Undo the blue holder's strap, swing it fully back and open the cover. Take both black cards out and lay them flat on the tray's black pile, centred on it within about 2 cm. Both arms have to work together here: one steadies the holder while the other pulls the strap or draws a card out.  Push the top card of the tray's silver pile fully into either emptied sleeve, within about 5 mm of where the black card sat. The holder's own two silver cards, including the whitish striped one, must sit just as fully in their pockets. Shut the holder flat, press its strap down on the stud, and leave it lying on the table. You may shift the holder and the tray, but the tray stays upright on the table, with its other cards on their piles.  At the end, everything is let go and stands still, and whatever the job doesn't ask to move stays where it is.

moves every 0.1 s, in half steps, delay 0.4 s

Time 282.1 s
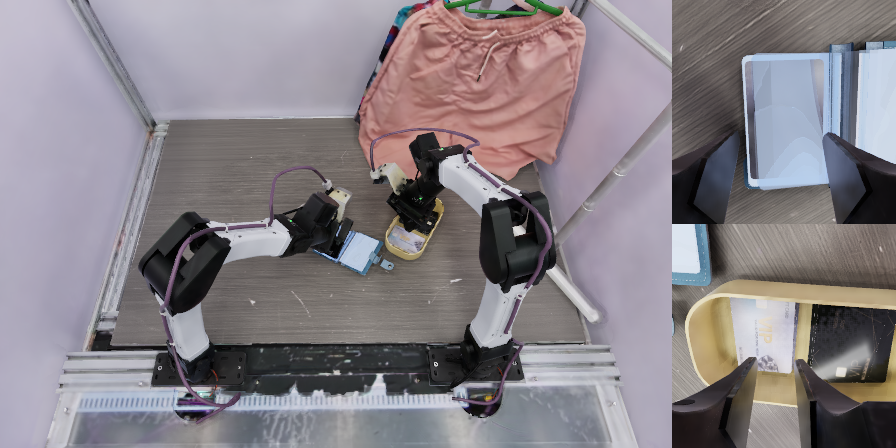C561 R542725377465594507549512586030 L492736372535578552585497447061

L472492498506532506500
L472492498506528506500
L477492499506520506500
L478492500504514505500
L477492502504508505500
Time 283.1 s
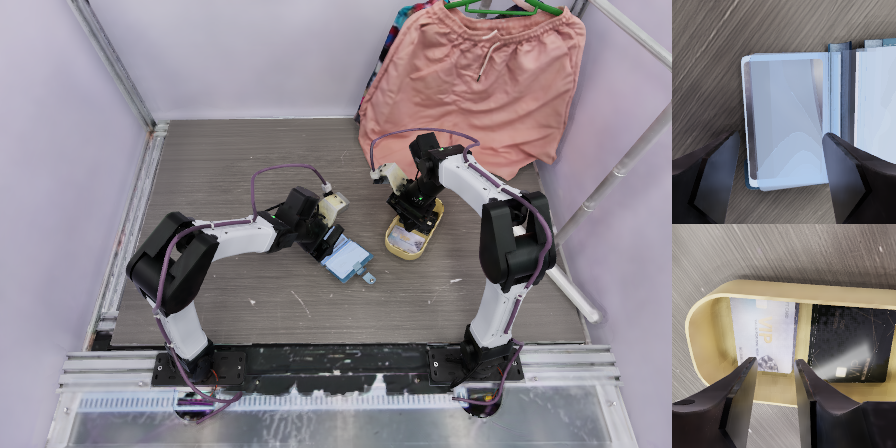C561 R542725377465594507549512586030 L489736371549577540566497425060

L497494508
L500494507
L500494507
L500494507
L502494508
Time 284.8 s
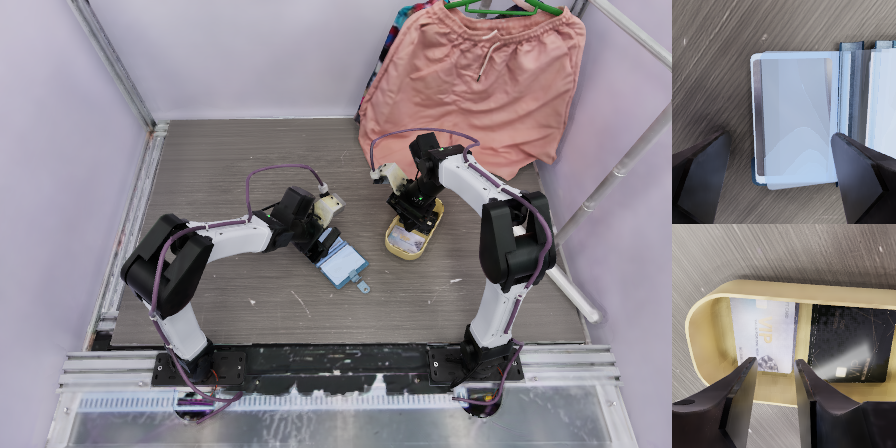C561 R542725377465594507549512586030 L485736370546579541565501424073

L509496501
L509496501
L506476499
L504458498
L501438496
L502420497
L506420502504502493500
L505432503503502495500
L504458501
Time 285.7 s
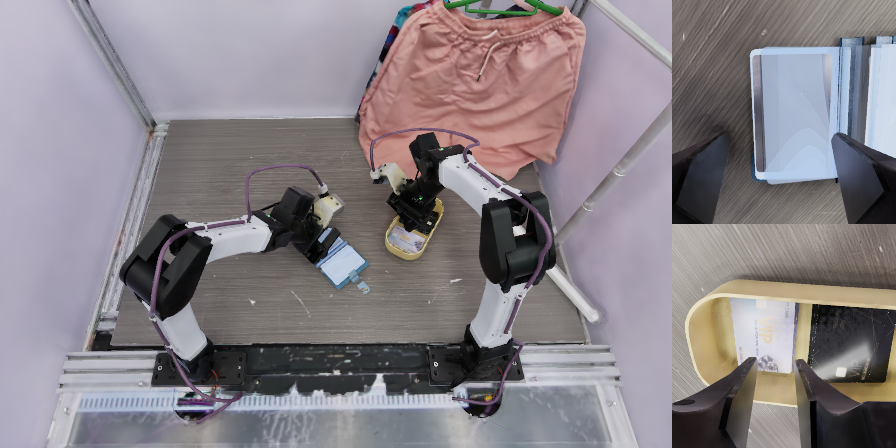C561 R542725377465594507549512586030 L484735370545580540565500424074

L504476501
L506482502
L508480506
L509478508503502495500
L511478509503502495500
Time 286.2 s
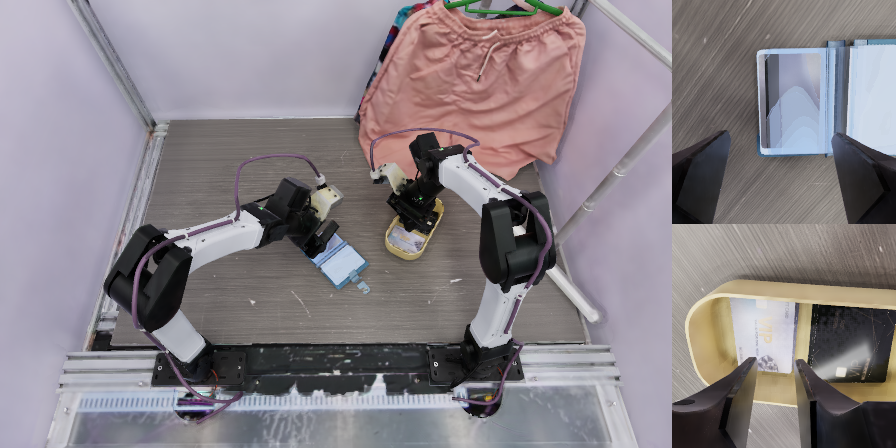C561 R542725377465594507549512586030 L484726369546579540565500424074

L509478508503502495500
L507484507
L503490502
L499496502
hold
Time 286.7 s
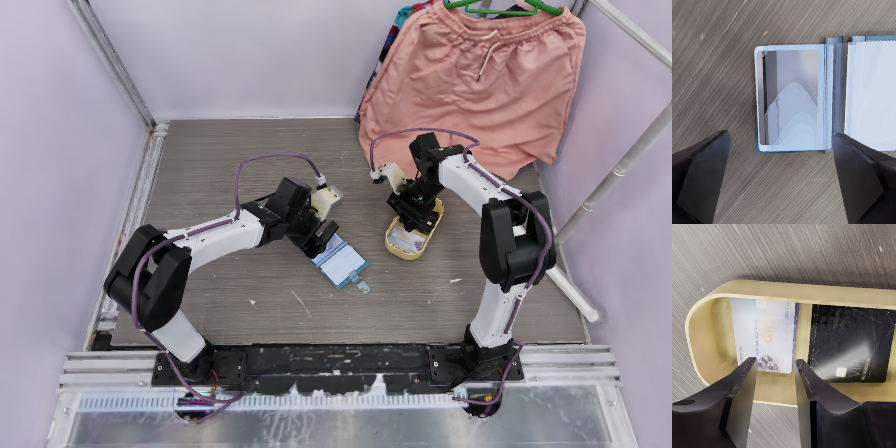C561 R542725377465594507549512586030 L484725369546579540565500424074

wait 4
R498514499501500498500 L487498501500496493493
R496526499505500496500 L474496502497490486493
R493540500506498494500 L453494505495484475483
R495552497506498494500 L440502501492478466488
R497550493503500495500 L437508497489476459480
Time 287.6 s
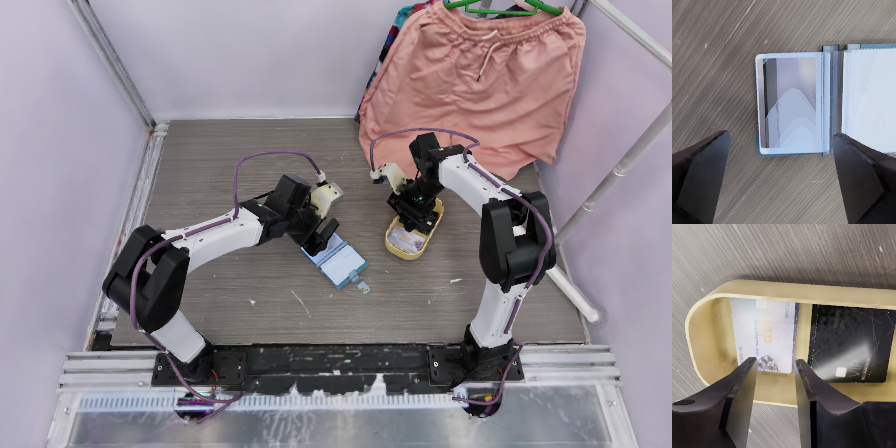C561 R542725377465594507549512586030 L485723369548578540565499424073

R501544496 L441506495487474455488
R502536497 L449500497488476453480
R503532495 L453496498489478452487
R503534492 L453498498490478450479
R502534489 L455500496487480451487
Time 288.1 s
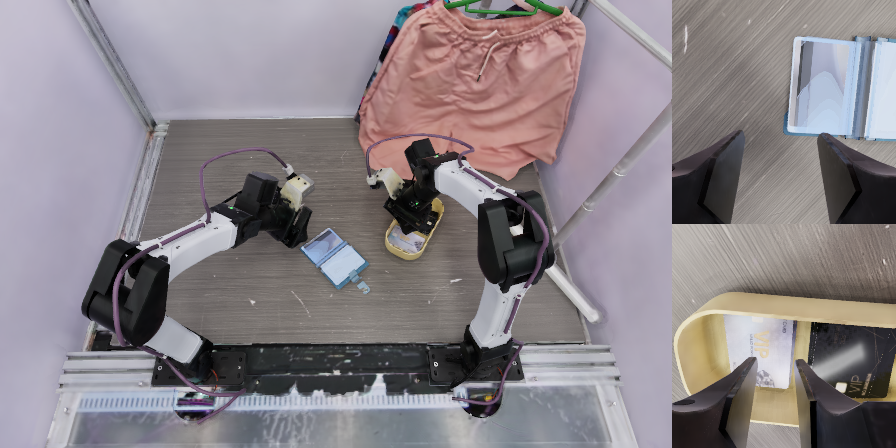C561 R541729377466594509547509588030 L472721372553571545573488433049

R503530488 L474502492489486462491
R503528488 L481498492492490466488
R503526488 L486500488492492468489
R503528488 L482502488492492468492
R504528486 L483506489492492476500
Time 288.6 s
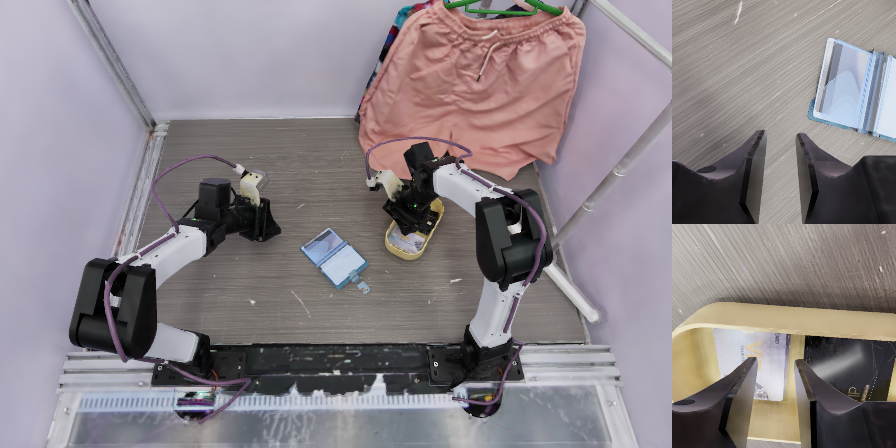C561 R541732378466594511548507588030 L458719374561559553579466449022

R504524486 L491508489493494478500
R504522486 L496508488493496481500
R504520486 L493510488493496481500
R504520486 L491510489492494483500
R504516486 L496512488493496486500
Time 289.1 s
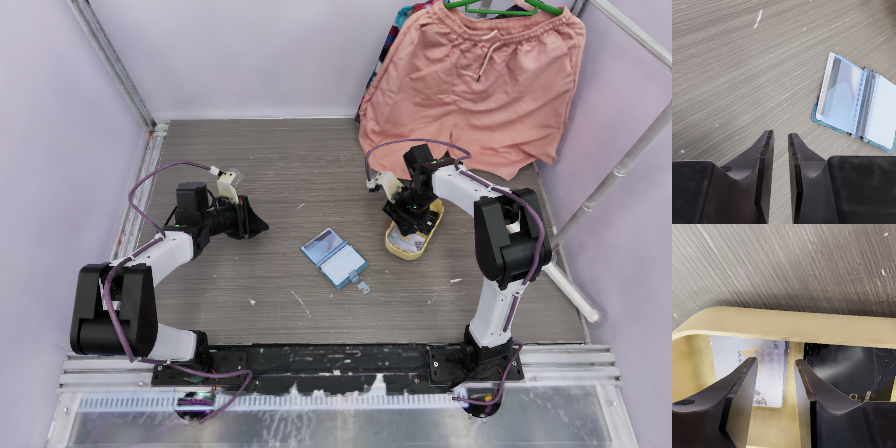C561 R540733379466593511548507588030 L453717375565550557576453456011

R503508492 L497514486491496484490
R502508494 L494514487491496484490
R502508494 L497516486492498487495
R502508494 L502516487492500490500
R502506494 L508518484493502493500
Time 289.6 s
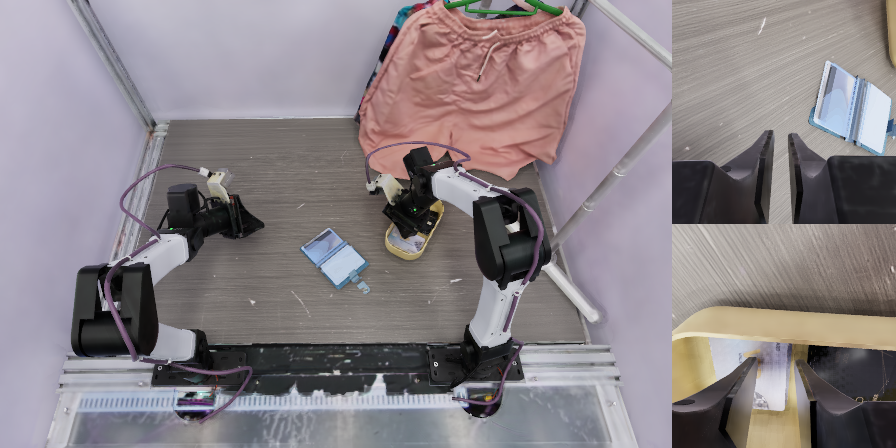C561 R541735378467594511549507587030 L450716375566546560574447459008

R502508494 L508520484493502493500
R502506494 L507522486493500493500
R502506494 L506522484492500494500
R502506494 L504520486492500494500
R502508494 L503514492495500497500
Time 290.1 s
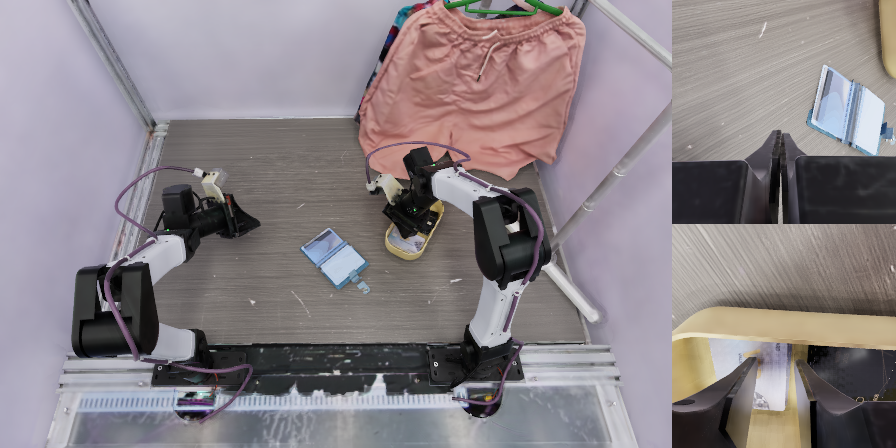C561 R541735378467594511549507587030 L449715375567544561573444460000

R502508494 L502510497
R502506494 L501506498
R502506494
R502508494
R502506494
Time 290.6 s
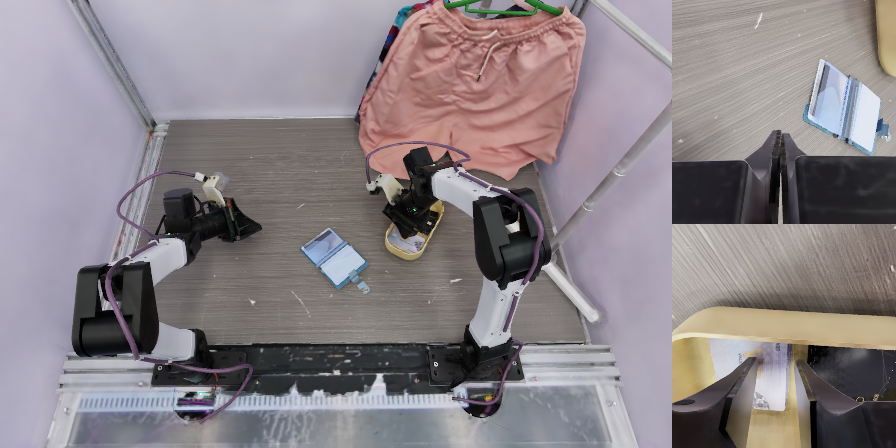C561 R541735378467594511549507587030 L449717374568543559571441461000

R503506495
R506506499
R508506503
R510506507
R508506506
R507506504
R507506504
R507506504
R505506503
R505506503
R505506503
R505506503
R505506503
R507506504
R507506504
R505506503
R505506503
R507506507498498499494
R508506510498498499494
R508506510498498499495
R508506513
R510506514
R510506514
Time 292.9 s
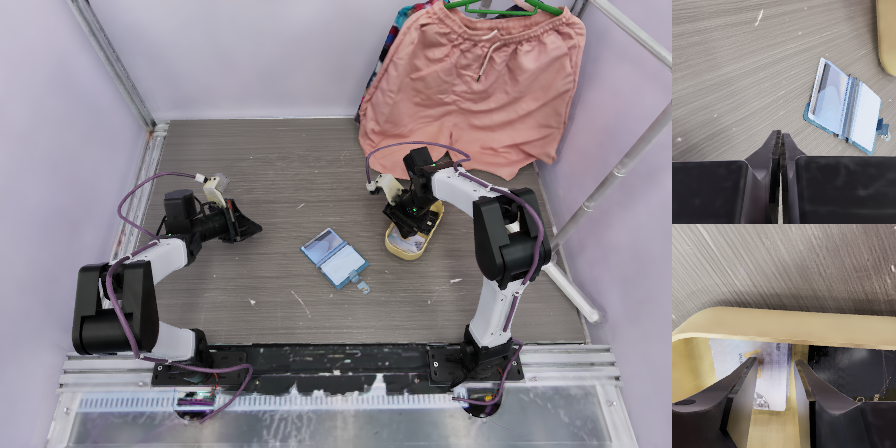C561 R541735378467594510549508587027 L450718373568543559571441462000

R510506514
R510506514
R510506514
R510506514
R510506514
R510506514
R510506514
R510506514
R510506514
R510504514
R510504514
R512502515
R512502515
R512502515
R512500515
R512500515
R512500515
R510500514
R510500514505496496500
R510500514505496496500
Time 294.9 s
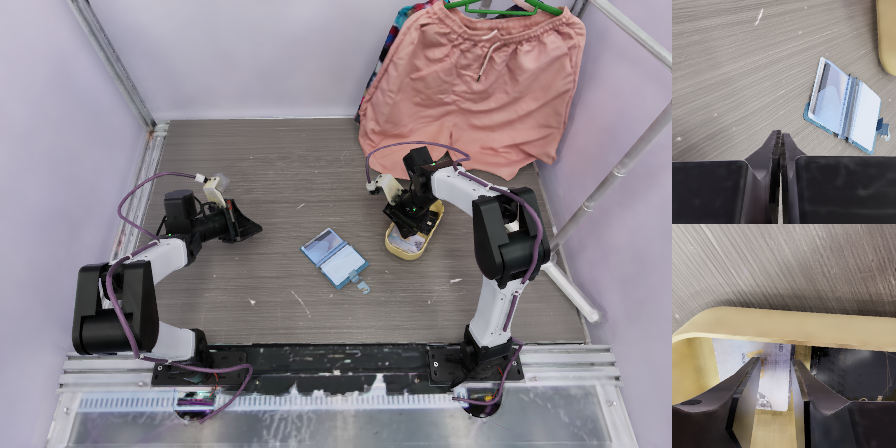C561 R541735377466594509549509587025 L450718373568544559571441462000

R510500514505496496500
R510500514505498496500
R510500514505498496500
R510500514505498496500
R510500514505498496500
R508500513505498496500
R508500513505498496500
R508500513505498496500
R510498514505498496500
R510498514505498496500
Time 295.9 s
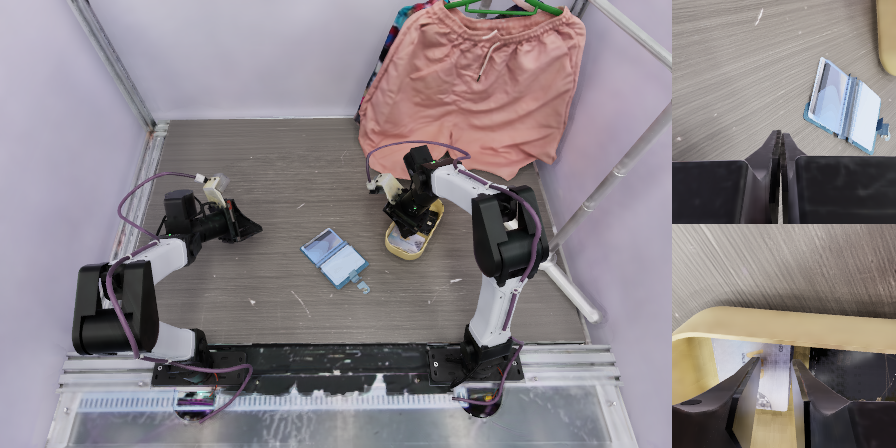C561 R541735378466594508548511587025 L450718373568544559571441462000

R510498514505498496500
R512498515505500496500
R510498514
R510498514
R509498511
R508498510
R504498508
R506498506
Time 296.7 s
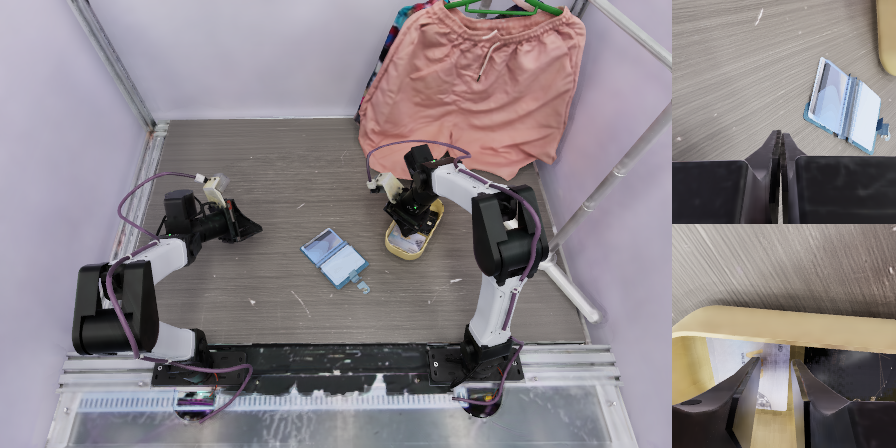C561 R541735378466594508548510587025 L450718373568544559571441462000

R504498505
R504498505
R502498504
hold
hold
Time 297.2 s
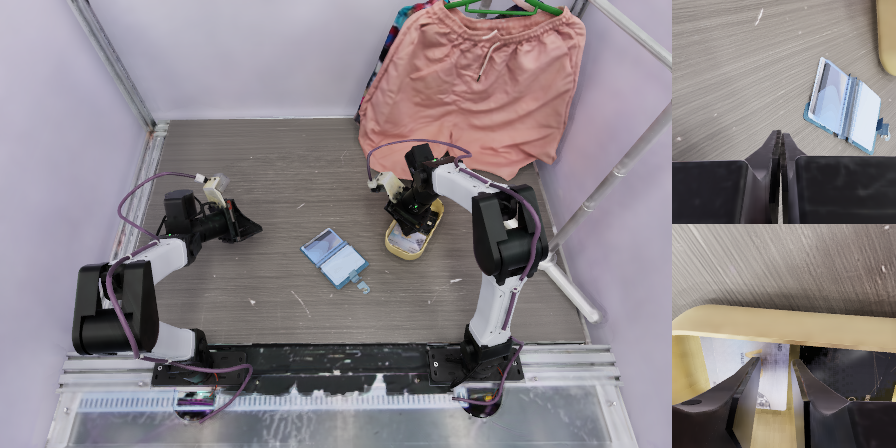C561 R542735379467594509548509587025 L450718373568544559571441462000

hold
hold
R497484501
R497472501
R497464498
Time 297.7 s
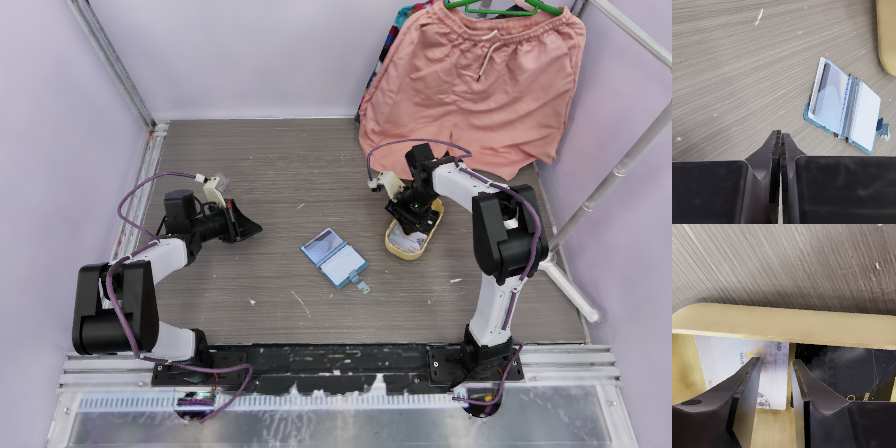C561 R542735380468594509548508587025 L450718373568544559571441462000

R493460493
R487464487497498508500
R484468484496498509500
R479470477498498506520
R474468473499498504520
R472468470501498503515
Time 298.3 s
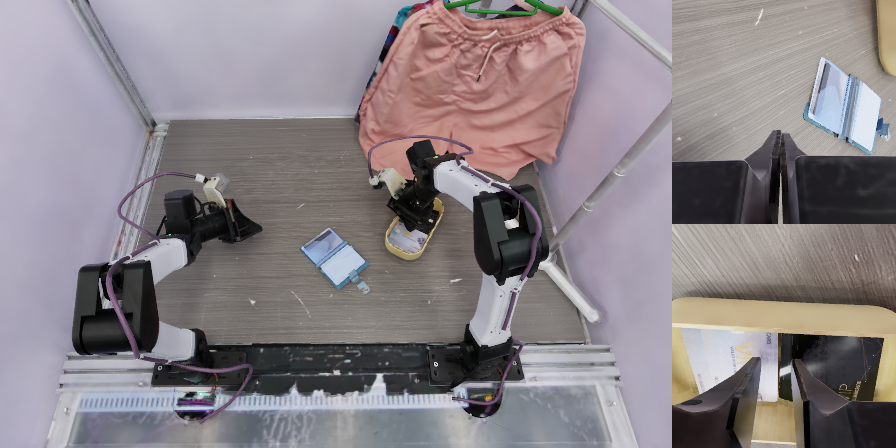C561 R544733382471595512549504587025 L450718373568544559571441462000

R472466467501500503500
R469466463502500504515
R470464458502502504515
R472468455502502504511
R474470463
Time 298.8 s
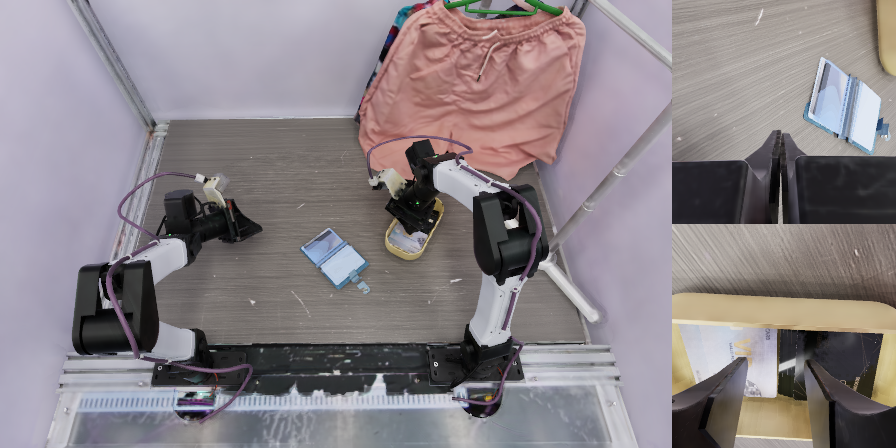C561 R544733381474596512548502588044 L450718373568544559571441462000

R477474470500502507500
R479474474500504507500
R481476475499504509500
R479476474499502509500
R478476476498502511500
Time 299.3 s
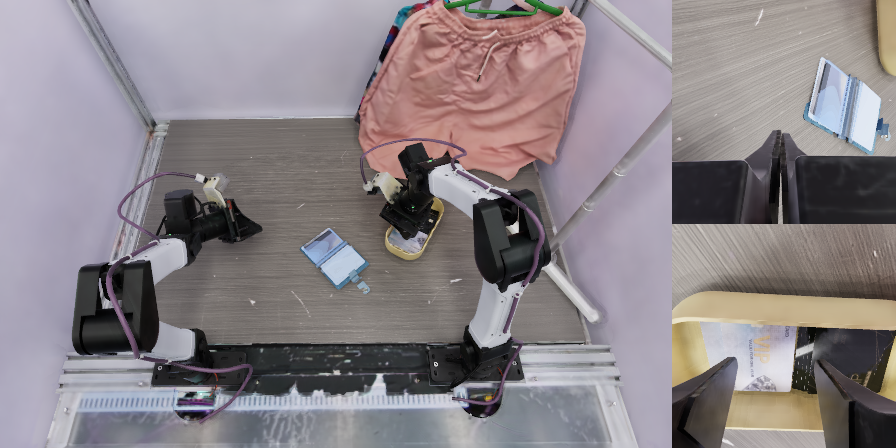C561 R543732379477596513547499588059 L450718373568544559571441462000

R478476478499502509500
R482484483497500508500
R491496484496500507500
R497504486493500503500
R501506491
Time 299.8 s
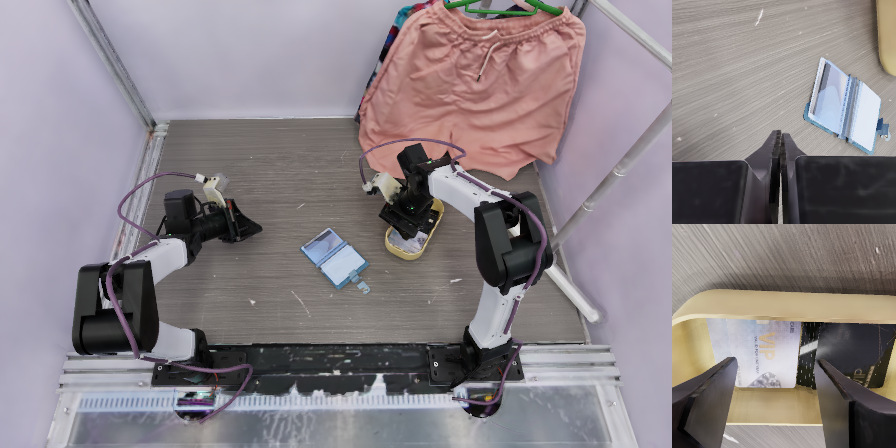C561 R542730378477596515548498588059 L450718373568544559571441462000

R501502498
hold
R502502504
R499500504
R499502504
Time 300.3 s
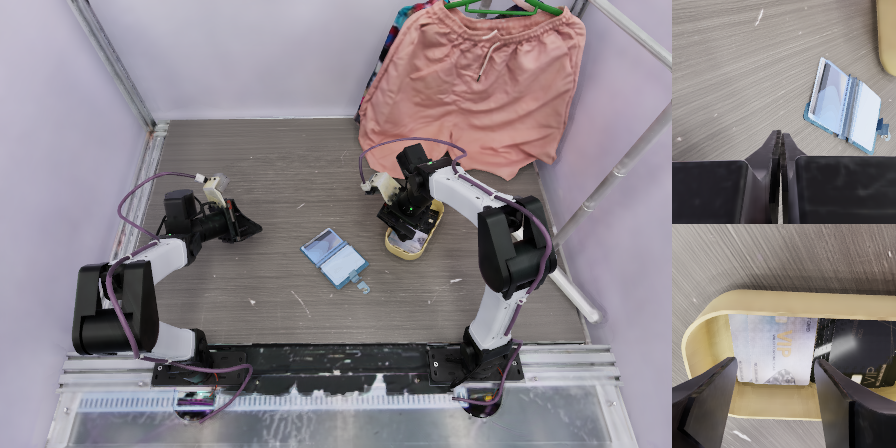C561 R540728375474596513549501587059 L450718373568544559571441462000

hold
R501502503
R501500503
R499500504
hold
R501508506
R501516506
R501516506
R501522506
R503528502
R503532499
R504536498
R506536499496498499500
R506532499
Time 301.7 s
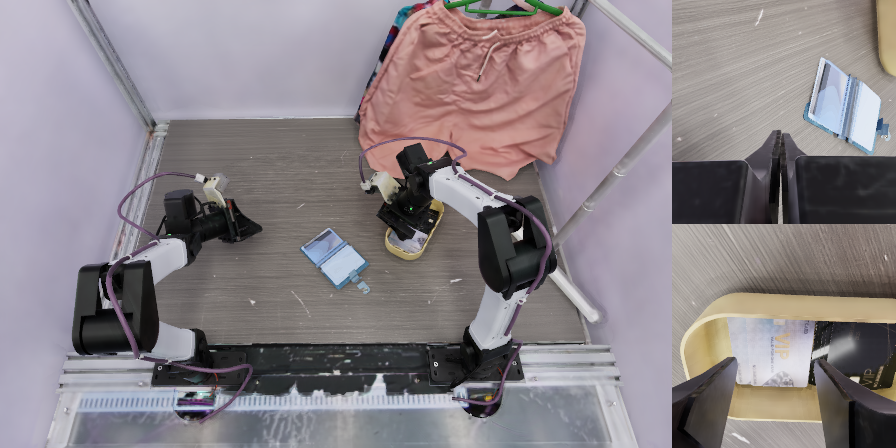C561 R540729376473595515549500587059 L450718373568544559571441462000

R506528499
R505522496
R505520496
R506518494
R506518494
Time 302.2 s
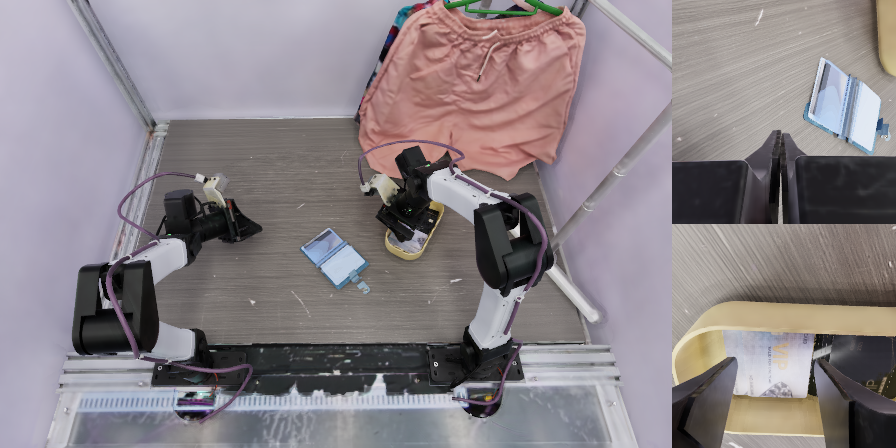C561 R540731376473595514549501587059 L450718373568544559571441462000

R506516494
R504512498
R502504501
hold
hold
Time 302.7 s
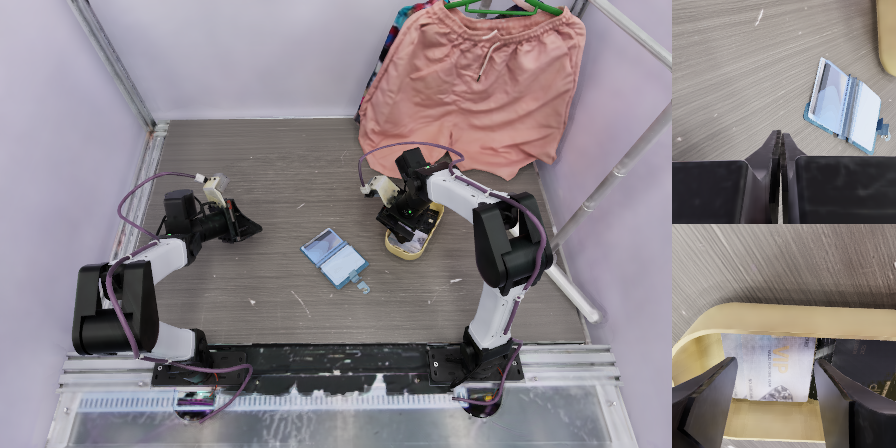C561 R540733376473595513548502588059 L450718373568544559571441462000

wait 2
R500502500
R500508500
R500512500
R500516500
R500512500
R500508500
